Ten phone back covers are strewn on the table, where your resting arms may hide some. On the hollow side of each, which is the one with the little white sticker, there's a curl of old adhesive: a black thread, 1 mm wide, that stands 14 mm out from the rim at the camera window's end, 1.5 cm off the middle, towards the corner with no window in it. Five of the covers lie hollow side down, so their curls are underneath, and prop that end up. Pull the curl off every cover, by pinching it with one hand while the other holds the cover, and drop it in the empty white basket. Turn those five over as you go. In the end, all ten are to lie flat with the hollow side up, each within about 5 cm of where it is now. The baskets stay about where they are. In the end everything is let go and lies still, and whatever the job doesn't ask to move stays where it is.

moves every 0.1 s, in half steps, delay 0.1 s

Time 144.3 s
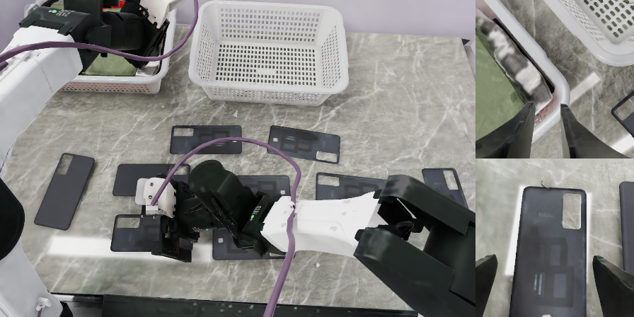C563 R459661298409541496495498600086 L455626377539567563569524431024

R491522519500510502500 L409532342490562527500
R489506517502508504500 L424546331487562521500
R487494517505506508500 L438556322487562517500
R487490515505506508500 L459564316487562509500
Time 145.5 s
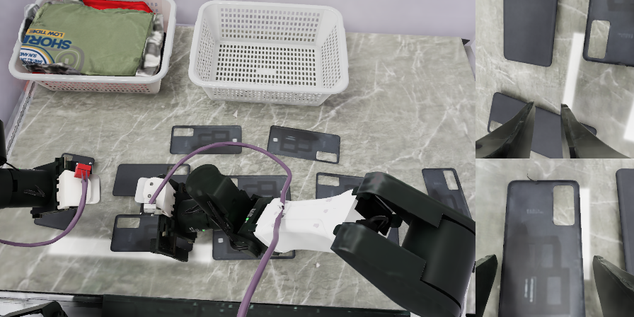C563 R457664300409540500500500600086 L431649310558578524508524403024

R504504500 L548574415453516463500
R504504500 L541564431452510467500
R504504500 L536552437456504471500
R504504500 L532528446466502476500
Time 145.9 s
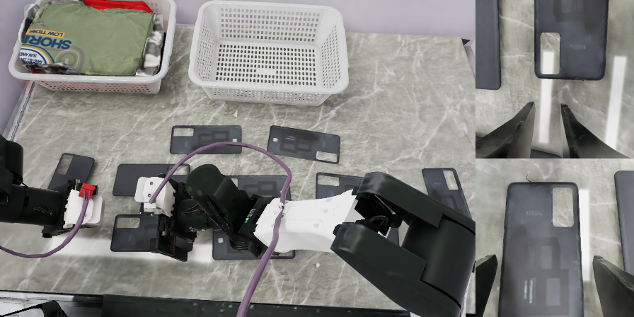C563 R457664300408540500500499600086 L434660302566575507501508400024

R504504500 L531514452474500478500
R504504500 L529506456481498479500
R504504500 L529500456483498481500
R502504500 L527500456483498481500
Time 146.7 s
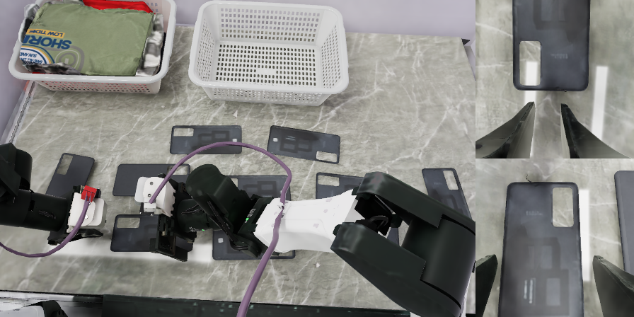C563 R457664300408540500500499600086 L436663298571571500501499400024

R502504500 L511496485491500493500
R502504500 L503498492
R502504498
R502504498
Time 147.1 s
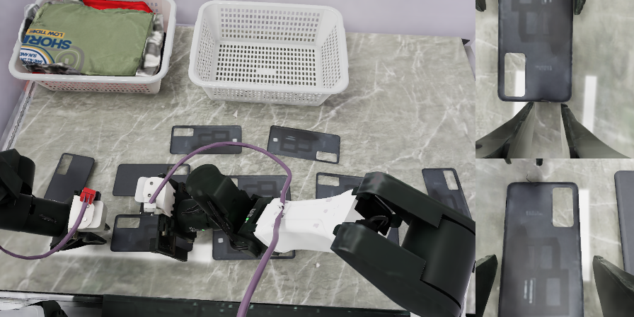C563 R457664300408540500500499600086 L438663295574567497501494400024

R502504498
R502504500 L498502504
R502504500 L498502504
hold
hold
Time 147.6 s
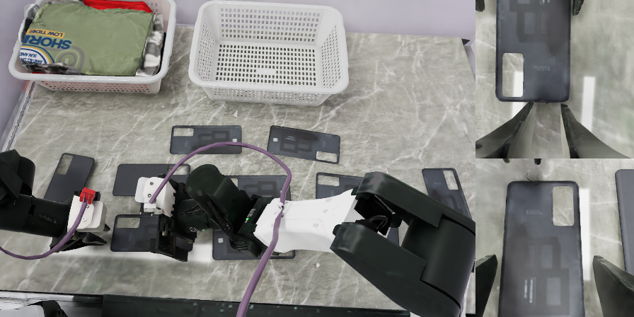C563 R457665300409541500500500600086 L438663295574567497501494400024

L498500504
L498500504
L498500504
R502502500 L496500504
R502506500500500498500 L496500504
R502512498 L496500504
R504518496498500496500 L498500504
R504518498
R504518498498500496500 L498500504
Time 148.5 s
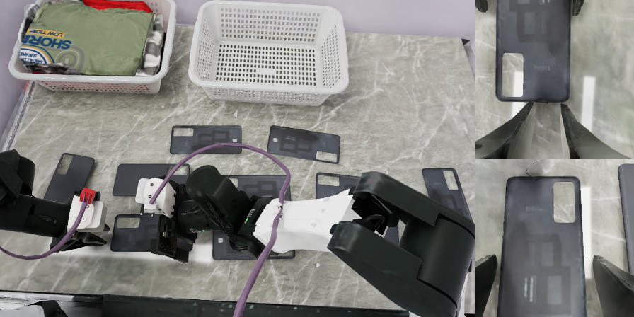C563 R458666300409542500500501600086 L438663295574567497501494400024

R504518498 L496500502
R504518498498500496500
R504516498
R504512498
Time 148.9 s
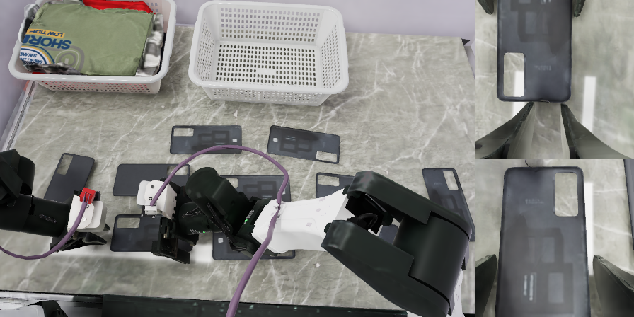C563 R458669300410543499500502600086 L438663295574567497501494400024

R502508498
R502508500
R504508498
R502508500
R502508498
R502508498
R504508498
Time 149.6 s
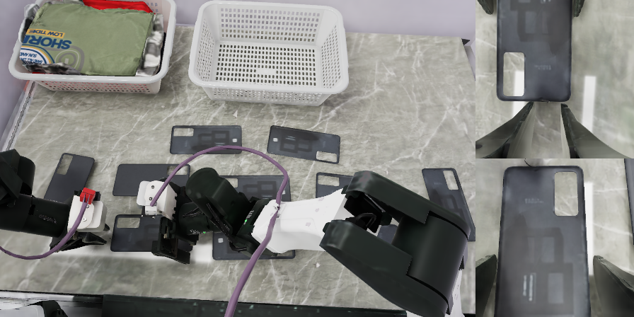C563 R458669300410543499500501600086 L438663295574567497501494400024

R504508498
R504508498
R504508498
R504508498
R506508498
R506508498
R506508498 L504504502
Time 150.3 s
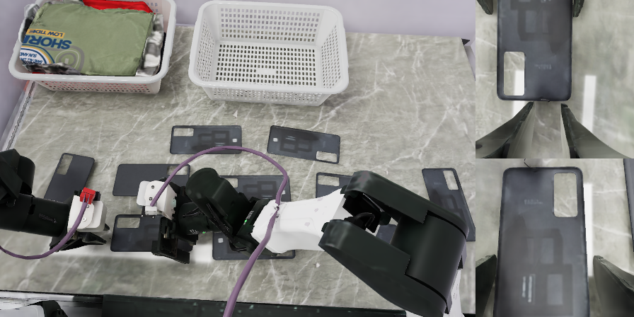C563 R458669300409543499500501600086 L438663295574568497501494400024

R504506498 L506506504
R504506498498500496478 L508514503502500500500
R504506498498500496478 L508518503
R504506498498500496483 L512522501
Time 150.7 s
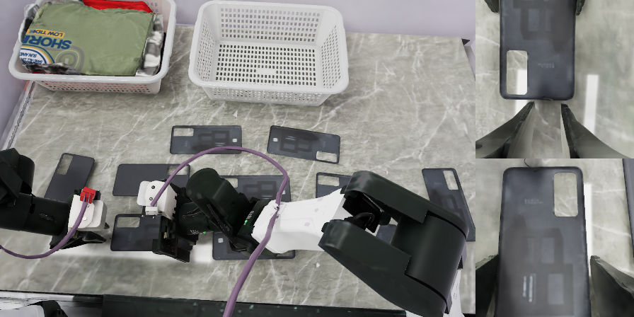C563 R458669300409542500500501600078 L438663297573568498502496400024

R504506498498500496489 L514526495
R504506498498500496489 L515530489496498496500
R504506498498500496489 L515528487494498494500
R504506496 L513524485494498494500
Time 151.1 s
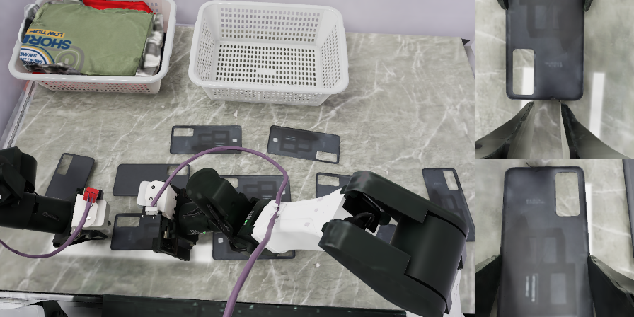C563 R458669300409542500500501600076 L438665298572569500502498400024

R504506498 L513520487494500494500
R504506498 L513516485494500494500
R504506498 L515514485494500494500
R502504498 L515512483494500494500
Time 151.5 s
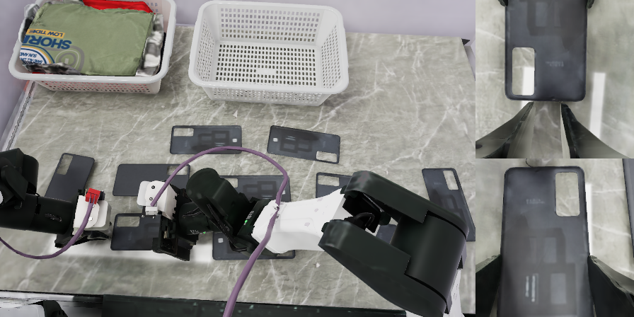C563 R458669300409542500500501600076 L438667299572569501502499400024

R502504498 L515512483492500495500
R502504498 L515512481492500495500
R502504498 L513508485494500494500
R502504498 L509504491496500494500
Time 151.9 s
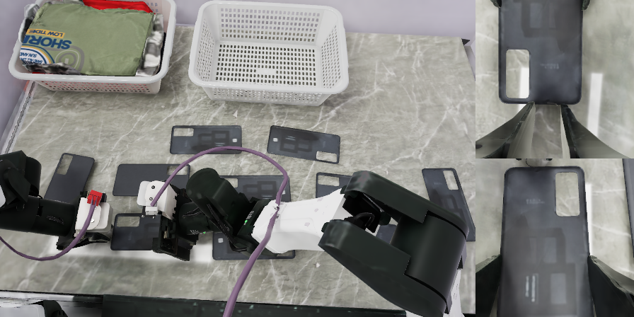C563 R458669300409542500500501600076 L438668297573569499502497400024

R502504498 L506498500
R502504498 L506498502
R502504498 L504496502
R502504498 L502496502
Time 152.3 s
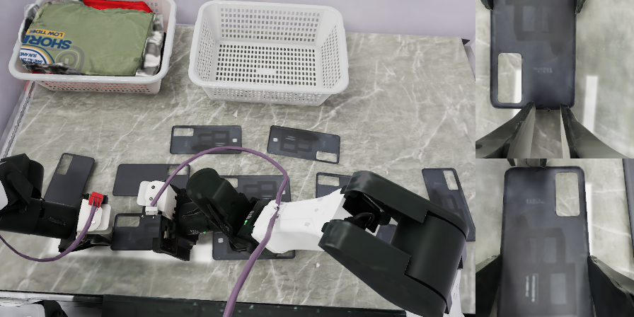C563 R458669300409542500500501600076 L439669296574568498502495400024

R502504498
R502504498
R502504498
R502504498
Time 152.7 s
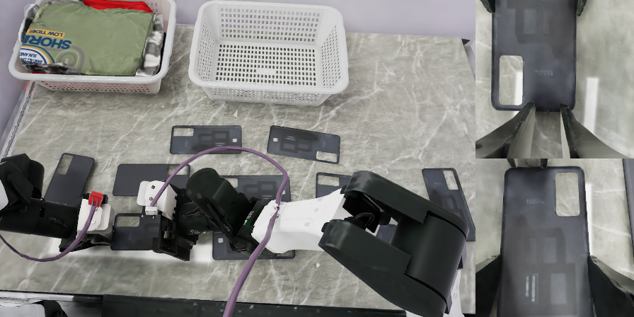C563 R458669300409542500500501600076 L440668296574567498502495400024

R502504498
R502504498
R502504498
R502504498
R502504498
R502504498 L498500500500500502476
R502504498 L498500500500500502476
R502504498 L498500500500500500485
R502504498 L498500502
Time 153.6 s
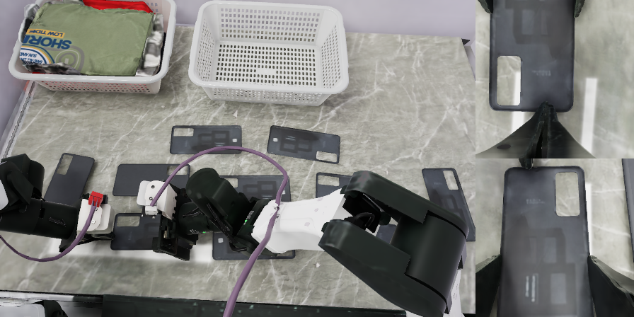C563 R458669300410543500500501600076 L440668296574567498502494400001

R502504498
R502504498
R502504498 L500498504
R502504498 L500498504
R502504498 L503488512506498498499
R502504498 L505480518510498495499
R502504498 L512462527513496489499
R502504498 L517446537519494483499
R502504498 L521430547523492478499
R502504498 L525422548524492474499
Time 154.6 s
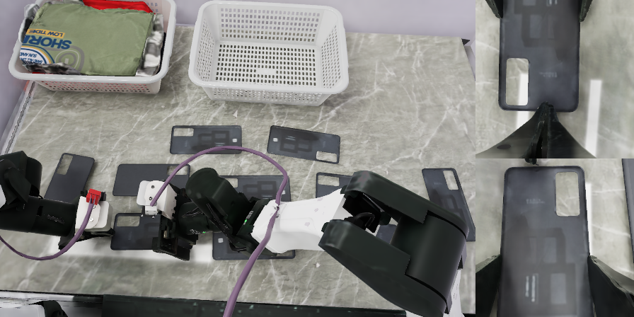C563 R458669300410543500500501600076 L440665299576565502503499400001

R502504498 L525424536520494475499
R502504498 L520428533516494475499
R502504498 L512432533513494479499
R502504498 L505438538511496483499
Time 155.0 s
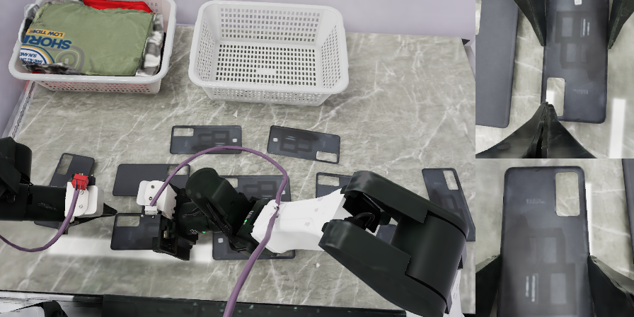C563 R458669300410543500500501600076 L443655305582557510505510401001

R502504498 L498452532507498487499
R502504498 L496466524503498490499
R502504498 L495482514497498492499
R502504498 L497488510495498492499
